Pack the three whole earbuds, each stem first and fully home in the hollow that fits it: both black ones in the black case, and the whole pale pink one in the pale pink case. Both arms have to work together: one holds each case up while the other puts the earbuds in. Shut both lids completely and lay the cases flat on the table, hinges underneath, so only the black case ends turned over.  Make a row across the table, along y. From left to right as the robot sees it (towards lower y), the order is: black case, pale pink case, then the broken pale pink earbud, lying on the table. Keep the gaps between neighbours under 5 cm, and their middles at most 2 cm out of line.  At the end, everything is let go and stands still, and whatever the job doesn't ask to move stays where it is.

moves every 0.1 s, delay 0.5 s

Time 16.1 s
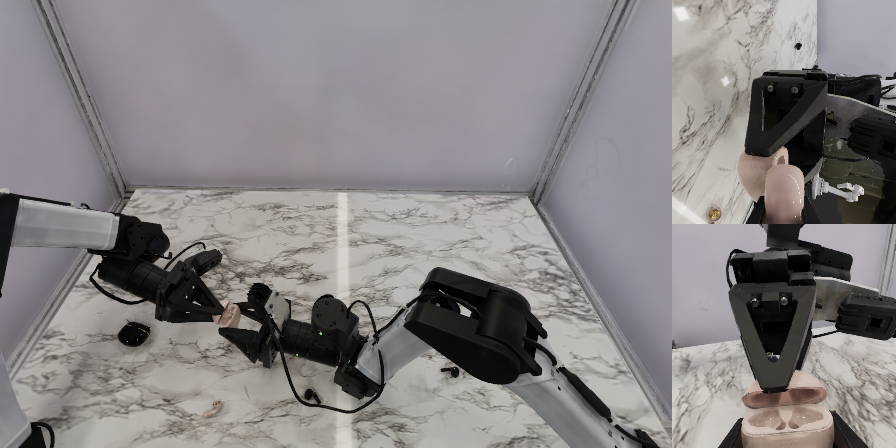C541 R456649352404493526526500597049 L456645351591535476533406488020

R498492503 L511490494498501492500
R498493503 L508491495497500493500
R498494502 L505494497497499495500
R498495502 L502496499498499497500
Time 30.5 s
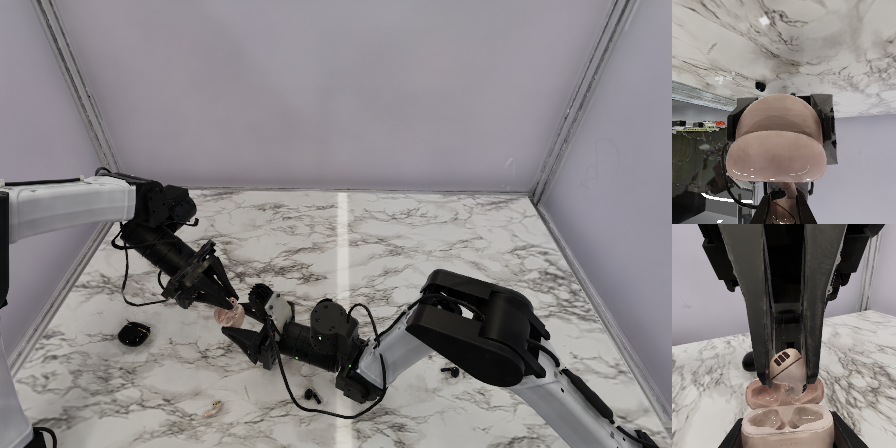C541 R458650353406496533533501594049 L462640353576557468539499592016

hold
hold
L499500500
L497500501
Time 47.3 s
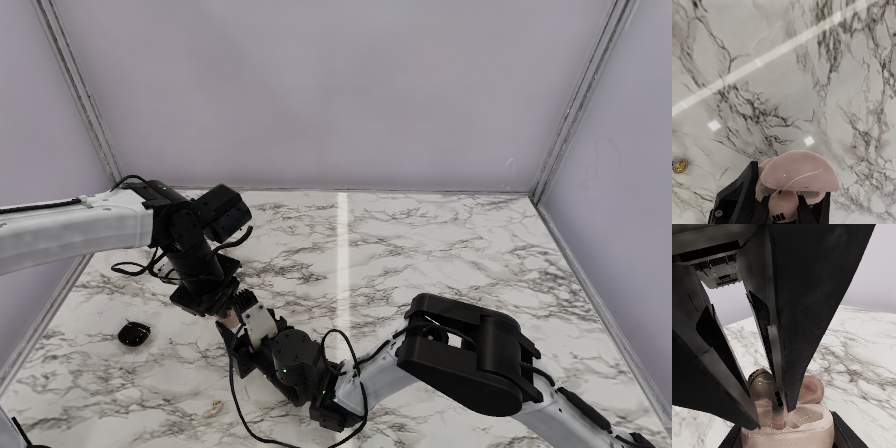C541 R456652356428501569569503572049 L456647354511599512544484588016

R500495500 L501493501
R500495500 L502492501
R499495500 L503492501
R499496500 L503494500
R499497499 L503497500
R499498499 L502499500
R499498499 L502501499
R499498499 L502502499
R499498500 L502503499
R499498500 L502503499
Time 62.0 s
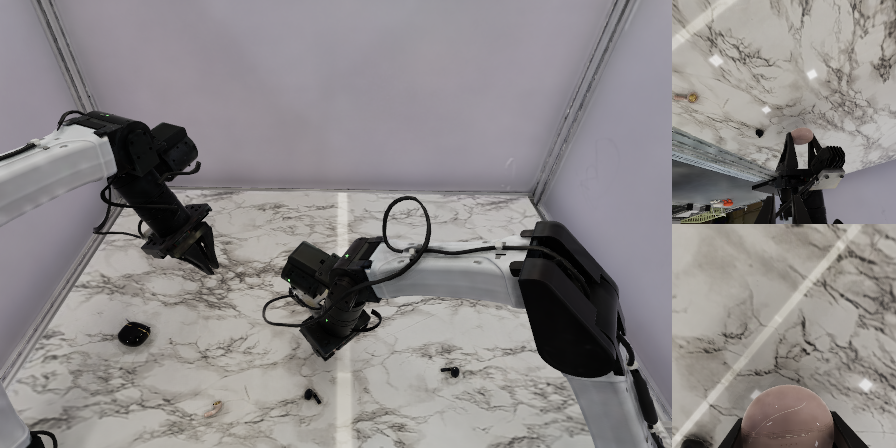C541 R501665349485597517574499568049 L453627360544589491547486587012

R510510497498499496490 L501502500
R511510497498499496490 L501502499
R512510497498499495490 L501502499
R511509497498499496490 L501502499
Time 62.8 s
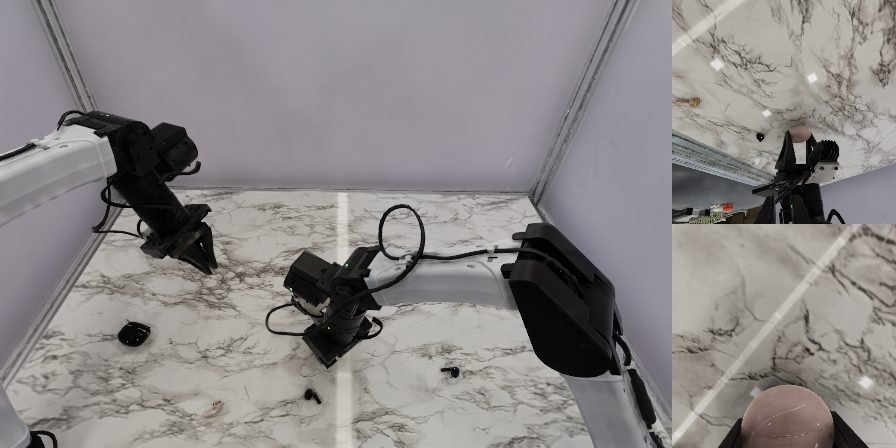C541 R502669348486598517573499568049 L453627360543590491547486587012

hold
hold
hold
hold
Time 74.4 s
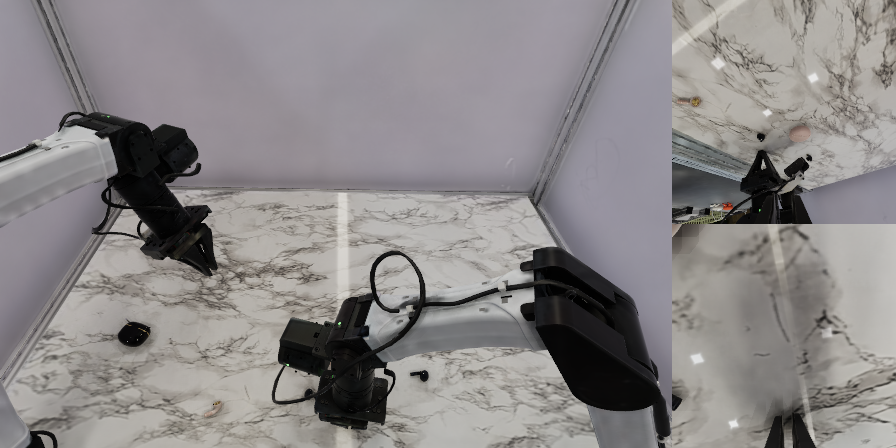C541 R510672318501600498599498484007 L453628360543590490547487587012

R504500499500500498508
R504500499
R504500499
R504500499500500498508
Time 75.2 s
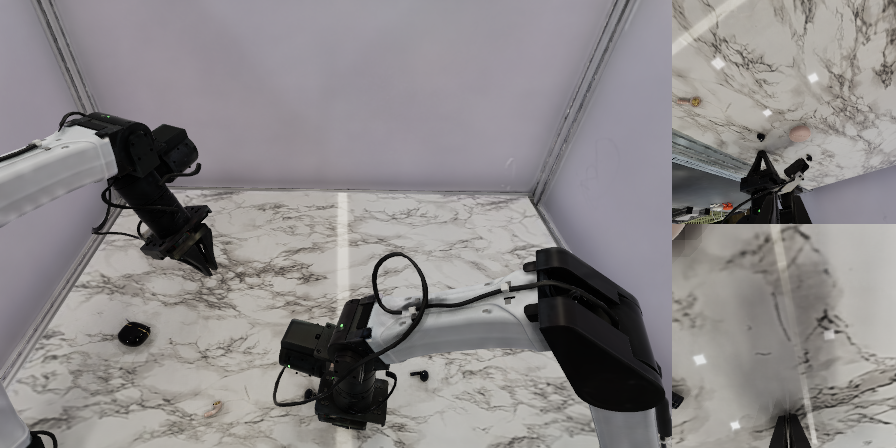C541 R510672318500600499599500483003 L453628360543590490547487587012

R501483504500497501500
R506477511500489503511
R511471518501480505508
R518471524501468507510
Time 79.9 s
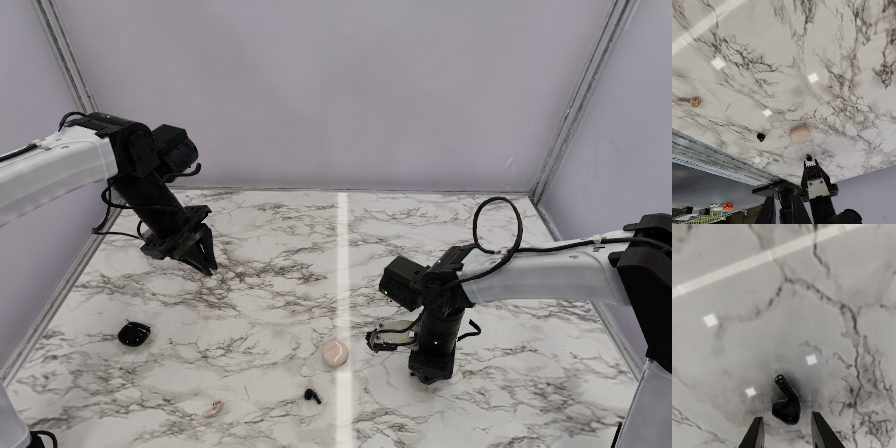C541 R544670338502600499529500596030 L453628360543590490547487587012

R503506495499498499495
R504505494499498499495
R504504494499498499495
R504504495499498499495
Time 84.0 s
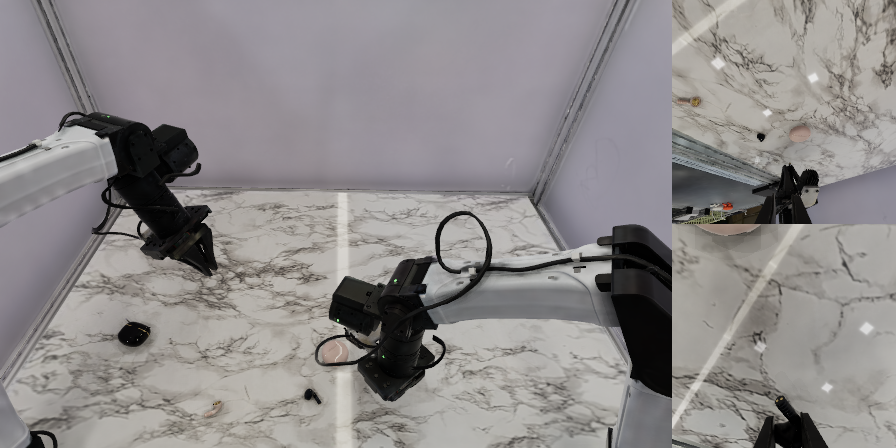C541 R523664325502600499588498547017 L453628360543590490547487587012

R485513495500518501500
R486511499501510502500
R488510501501507503500
R491508500501504503500
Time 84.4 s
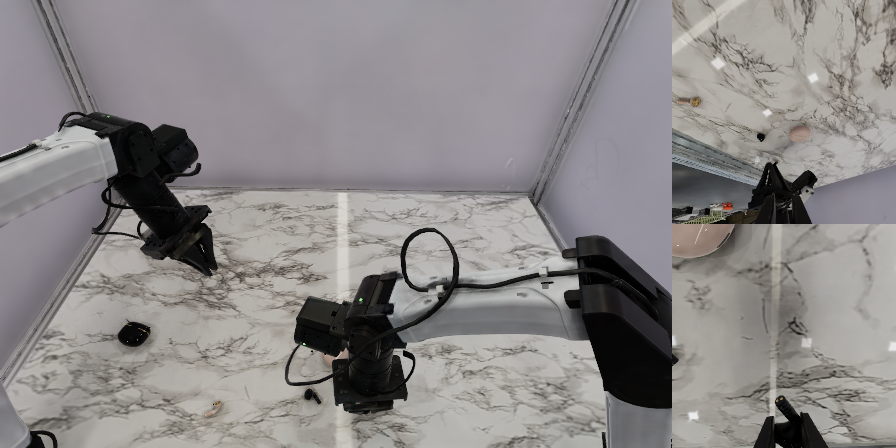C541 R515665319503600499600497499017 L453628360543590490547487587012

R493508499501503502500
R496507498
R496505499
R497503499
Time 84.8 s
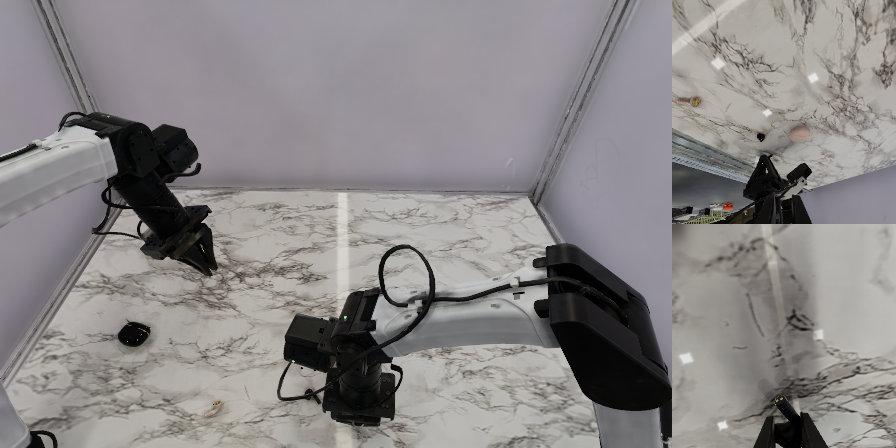C541 R513670318504600498599495487017 L453628360543590490547487587012

R498502498
R498502498
R498502498
R498502498
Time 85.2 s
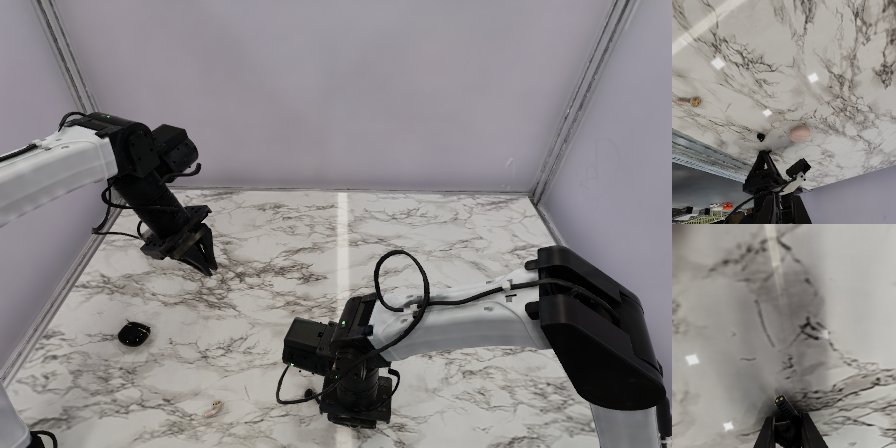C541 R512672318503600499599497485017 L453628360543590490547487587012

R498502498
R498502498
R498502498
R498502499
R498502499
R498502499
R498502499
R499502499
R498502499
R498502499
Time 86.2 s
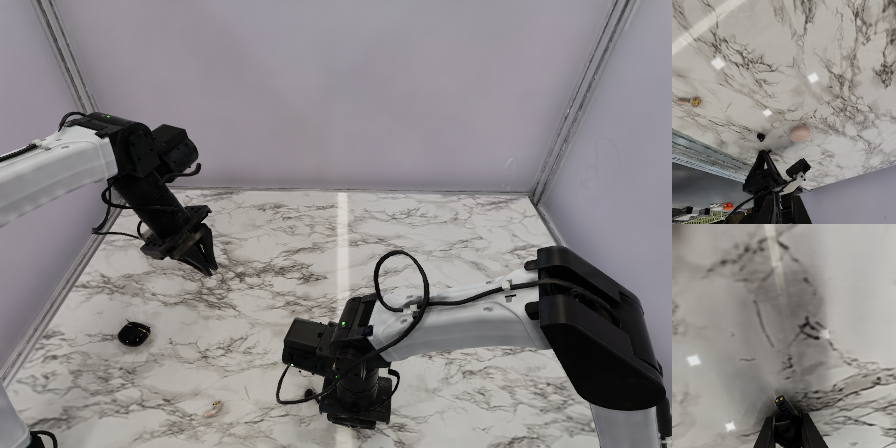C541 R512672318503600499599497484017 L453628360543590490547487587012

R498502499499500500514 L494504499500500501505
R499502499499500500512 L488509499500499503505
R499502500499500500509 L472521498501498508521
R498502500 L457529498502497513518
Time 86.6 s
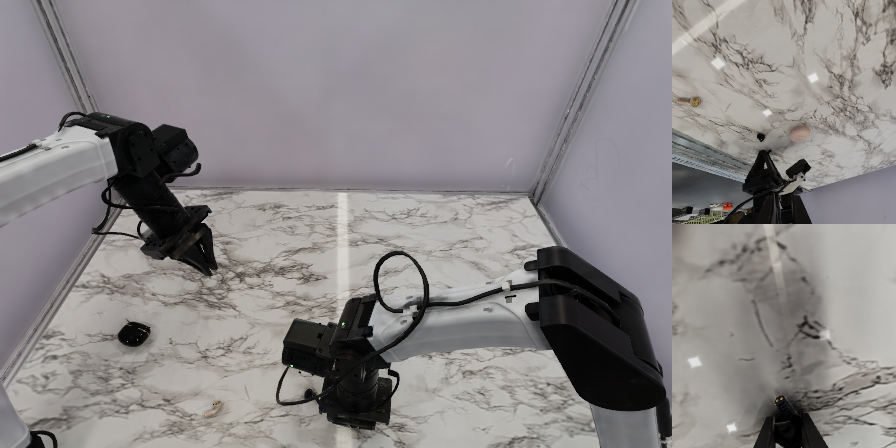C541 R512672318503600499599497483017 L453628360543590490547487587012

R498500501 L445534499505497517529
R498498501 L440534500508498519519
R499492501 L434537501509498521526
R499485501 L428542502509498523515
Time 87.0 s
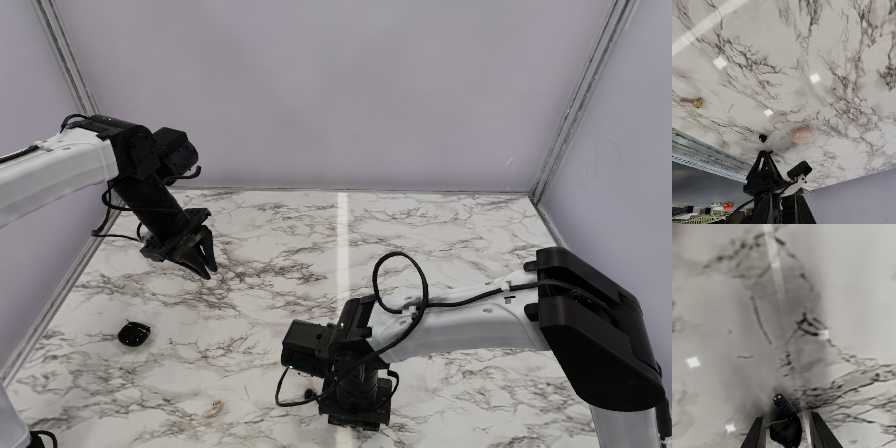C541 R512672318504600499599496484029 L451631359541590488546491588021

R499479501 L429541504509498523514
R499473501 L433539505509499523505
R500471502 L449527508509501519500
R503473502 L461517508509502515500
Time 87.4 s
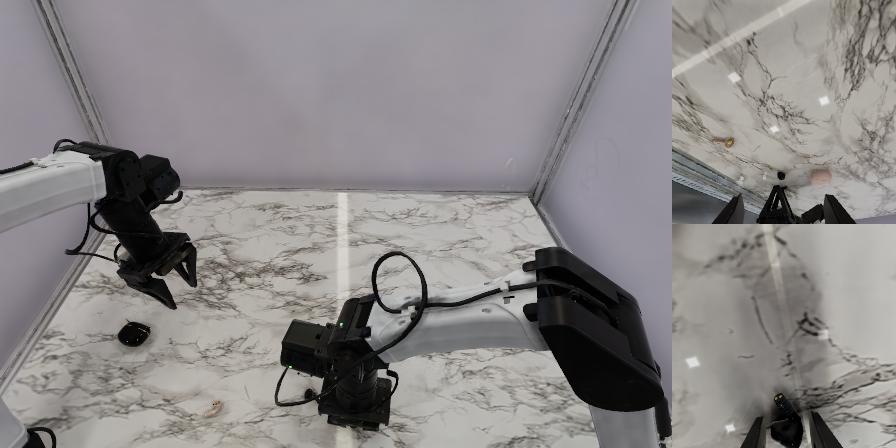C541 R512672318504600499599496484029 L435643356527596488542499591055

R504477502 L475506510508503510500
R505480502 L484500508506503507500
R504480502 L489497506505503505500
R502480503 L492496503504502504500
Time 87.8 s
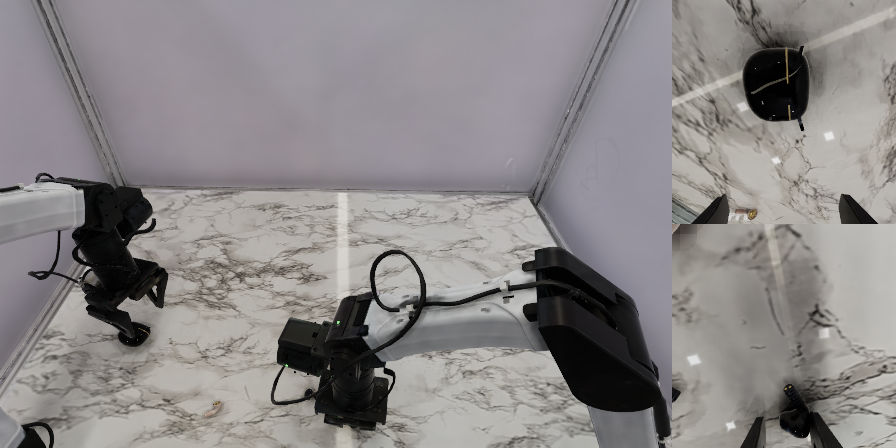C541 R510670318503600498599497484029 L417657354509599491537505593068

R502480503 L492496502503502504500
R501481503 L493496501503502504500
R501483503502500503500 L493497501502502503500
R500487503502500503500 L495498500
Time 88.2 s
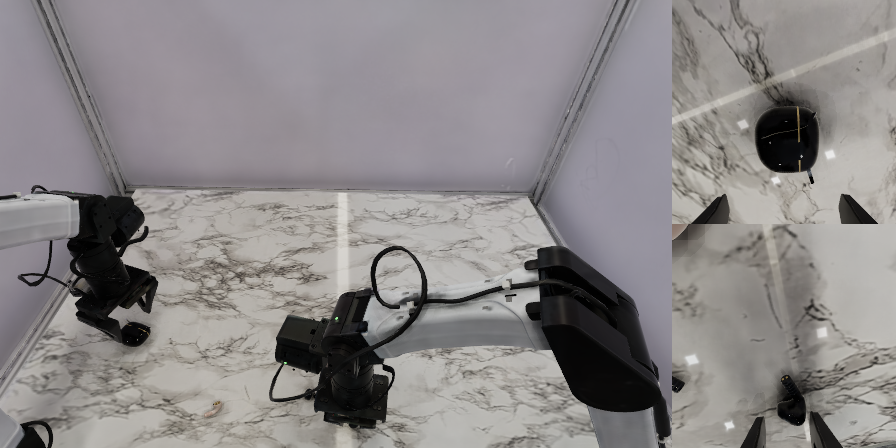C541 R511669317504600498599495484029 L412660356504600495538503592068

R500493502 L497500499
hold
R501504501
R501505501
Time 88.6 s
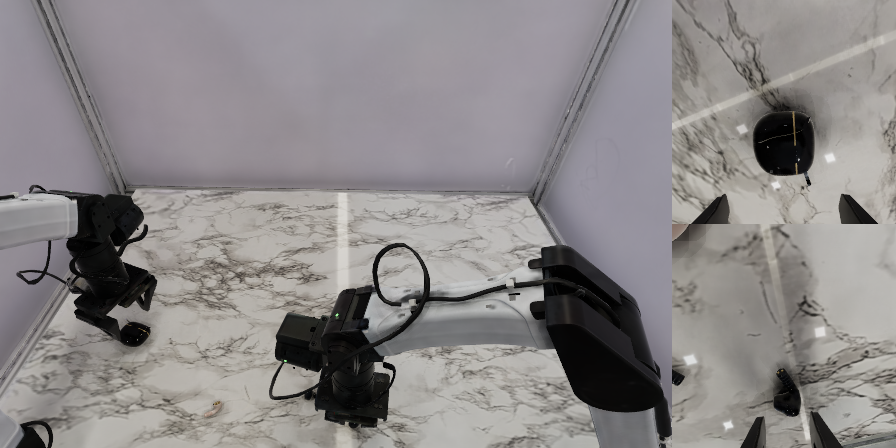C541 R511666317505600498599495484029 L411659356502600497539502592068

R501505501
R501505501
R501505501
R501505501
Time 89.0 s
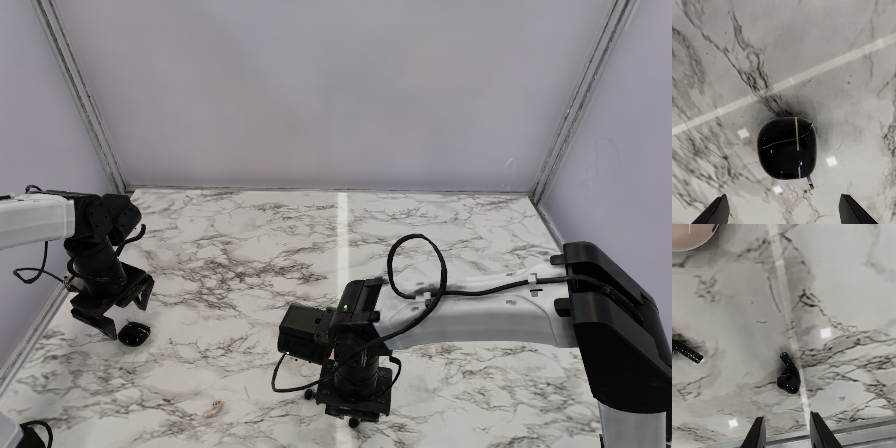C541 R511663317501600499599498484029 L410659356500600497540502592068

R501505501
R501505501
R501504500
R501504500 L500502501500498500500
R502504499 L499503502
R502504500 L498508503500496500500
R501503499 L497513503500495500500
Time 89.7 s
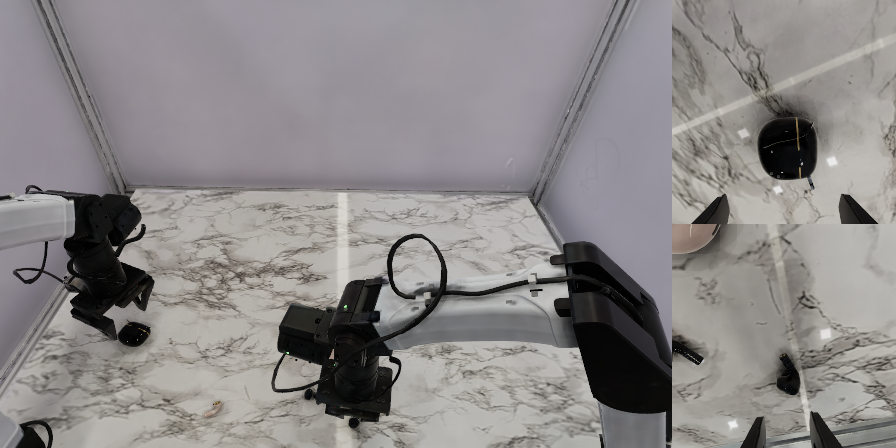C541 R511663318502600500599498484029 L410659356500600497540502592068

L497519503499494500500
L497523503499494500500
L497526504499495500500
L498528503499496500500
L498525503499496500500
L499522504500496500500
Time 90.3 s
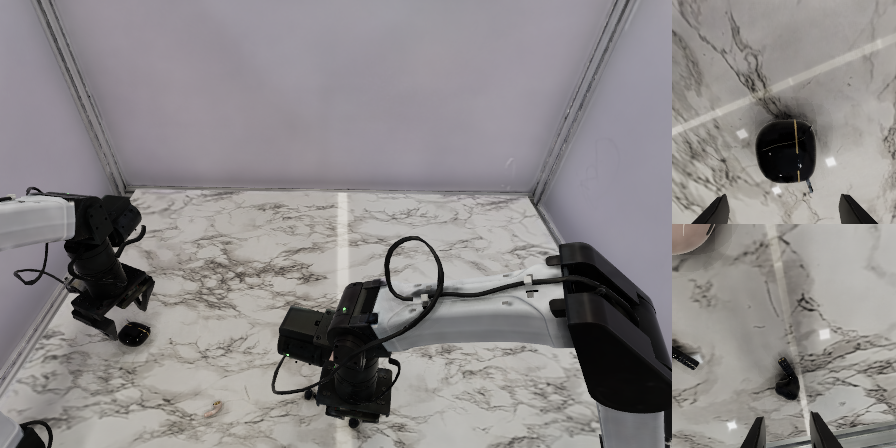C541 R511664318503600499599497484029 L410660356500600498539502592068

L499516504500497500500
L499512503500497500500
L499509502499497500500
L499508500498497500500
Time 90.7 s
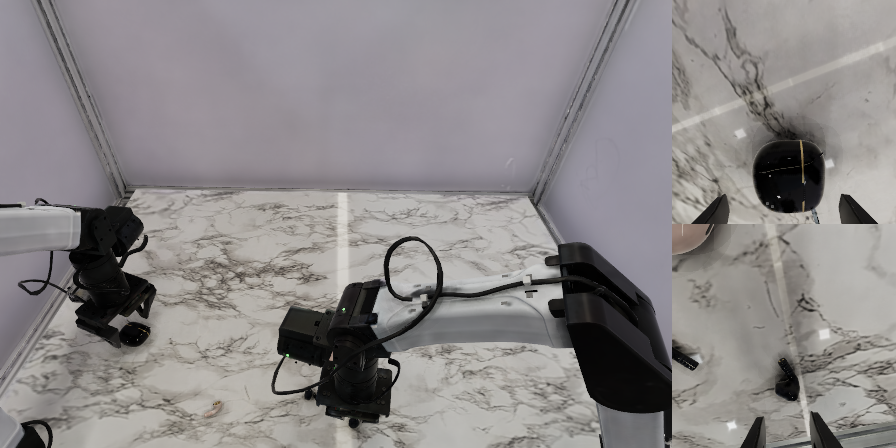C541 R511664318503600499599497484029 L409667356500600497537502593068

L499508499498497500500
L499508499497497500500
L499506499498498500495
L499503499499498500495
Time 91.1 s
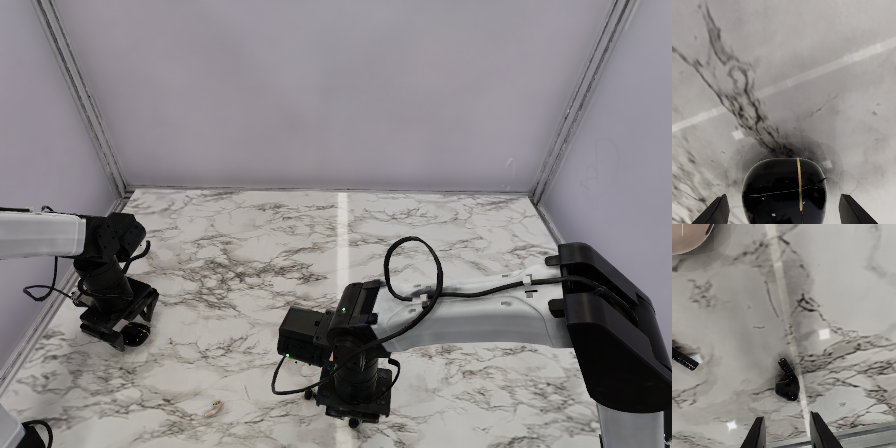C541 R511664318503600499599497484029 L410669357501600499537501593068

L500500501500499500490
L500499500500500500490
L500499500500500500490
L500499500500500500490
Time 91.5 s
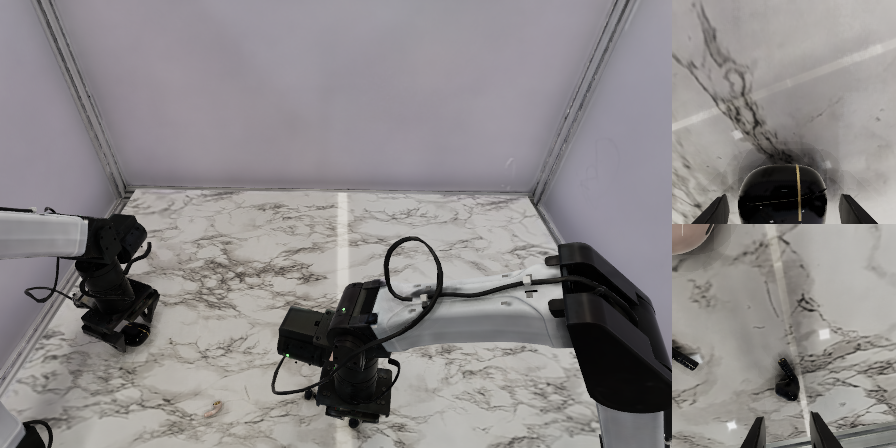C541 R511664318503600499599497484029 L409671357500600497535503593067

L500499500500500500490
L500499500500500500490
L500499501500500500490
L500499501500500500495
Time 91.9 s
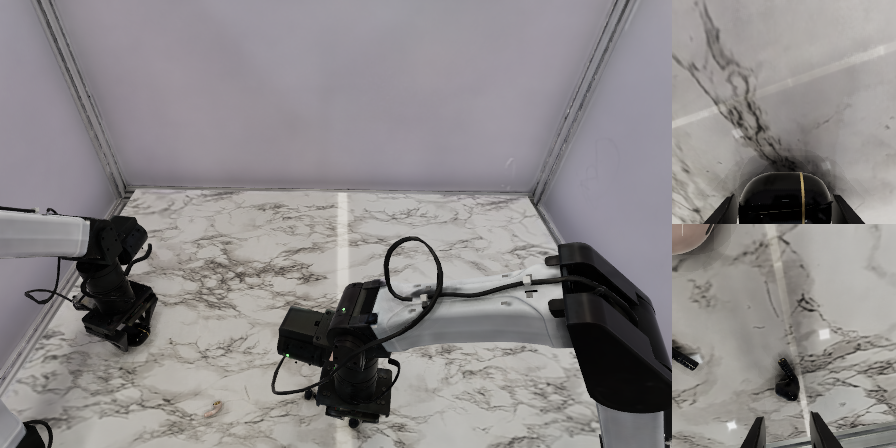C541 R511664318503600499599497484029 L409671357500600497534503594054

L500499501501500500495
L500499502501500500495
L500499502501500500505
hold
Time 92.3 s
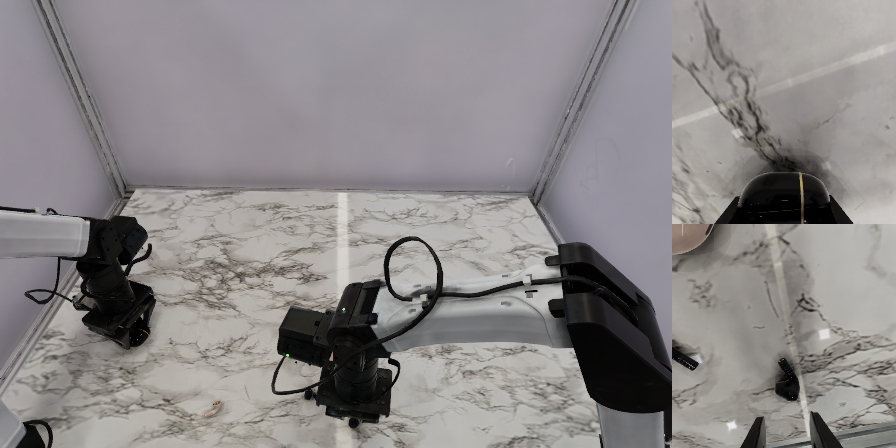C541 R511664318503600499599497484029 L409671357500600497534503594047

hold
R499496503 L500496501
R497493505501499501500 L500493501
R492485512507494506506 L502485501
R487478520513490510506 L504476501
R480463531524482519515 L511467502503503496500
R474447539533476527512 L518460502506506492500
R470430545542470534520 L534454500511513483500
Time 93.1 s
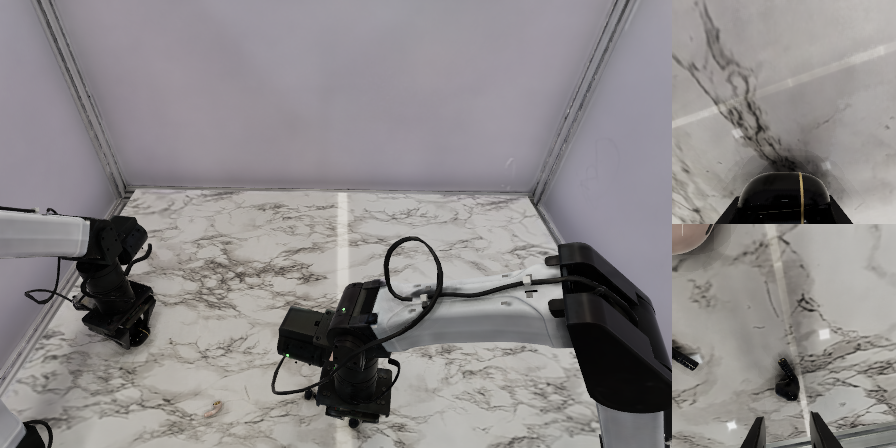C541 R511664318502600499599498484029 L409671357500600497534503594047

R463418550547467539513 L549450499515520474500
R457410555553463543523 L566442500521529464500
R453405560557461546516 L576437500525536457500
R452411560558461546518 L583434498528540453500
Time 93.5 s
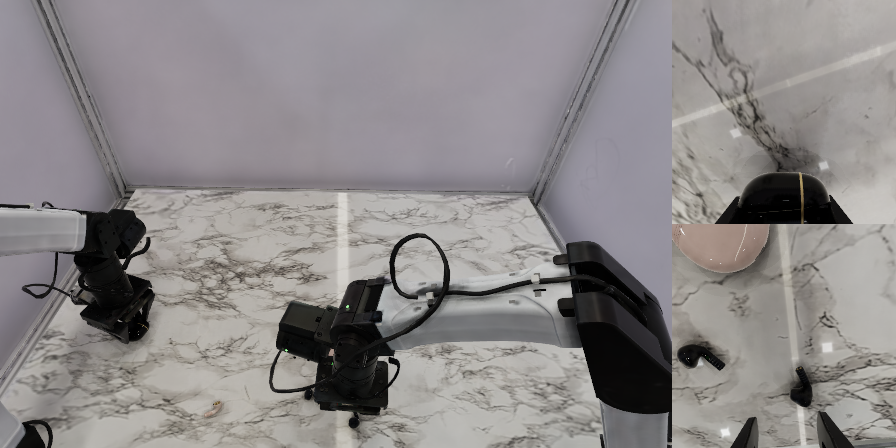C541 R508660323492599512600508498045 L410665359501600500534499594047

R450413555557461547509 L587433499530542450500
R450423546557459548508 L589433499532543448500
R451430541559457549500 L589430499535544446500
R456451535557457547500 L584430499535542448500
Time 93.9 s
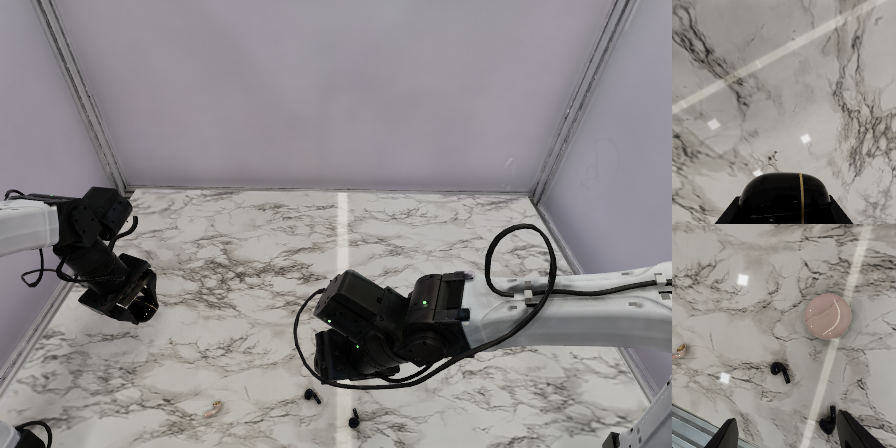C541 R502642334451579538585534539072 L422650360528595516545473585047

R463467529557458546500 L579428498535540449500
R473476519551463541500 L571437498534537452500
R481477510546468538500 L565447496532535454500
R488465501538475532500 L551474493527529462500
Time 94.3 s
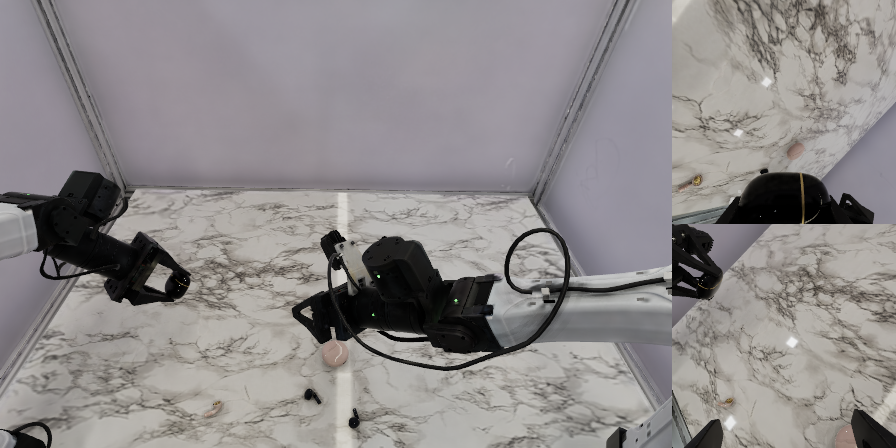C541 R491629351419540543557536574082 L444635361570568521547434558047

R496455491530482526500 L542494491525526467500
R501448485522488519500 L532498488522521475500
R502448486518492516500 L524498485519518481500
R502460491513495511500 L516494483517514485500
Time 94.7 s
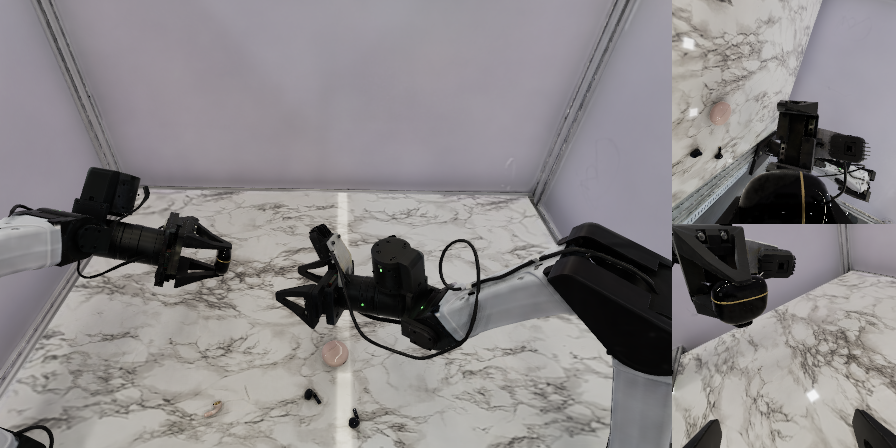C541 R482636362404509527528523593082 L463622363595530510526407527047

R502468494510496509500 L510487483515511489500
R502473496508498507500 L505481486513508493500
R502478499505499506500 L504483488511507495500
R503485500503500504500 L504490489508506497500
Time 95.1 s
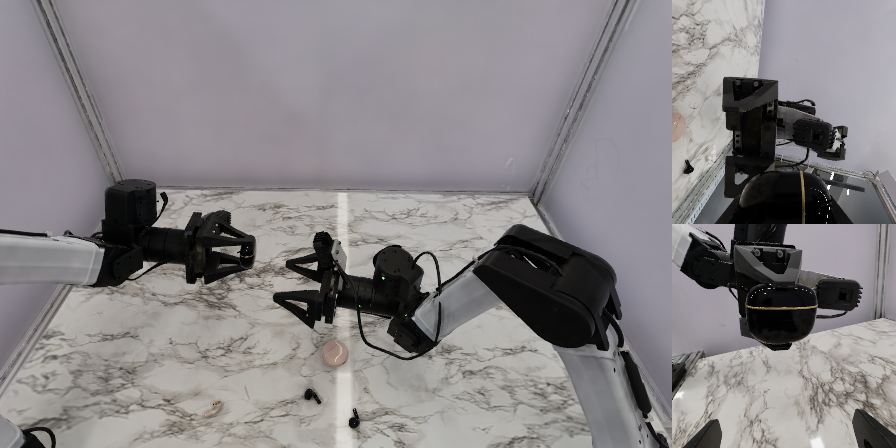C541 R480632361401490514513510599082 L471624365600510500510402516047

R502491501 L504491490507505497500
R502496502 L504493491505504498500
R501500503 L503496494504503499500
R500502502 L501499497
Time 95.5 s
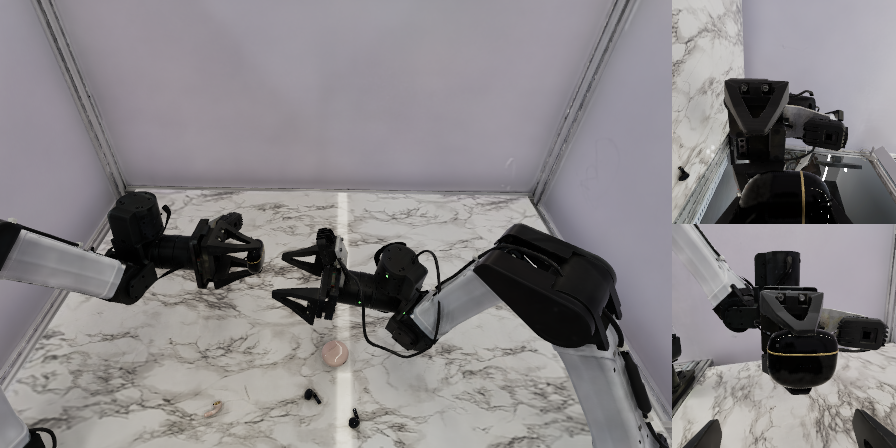C541 R480627359402483509508503600082 L473622364600503496503400509047

R500503502
R499503501
R499503501
R499503501
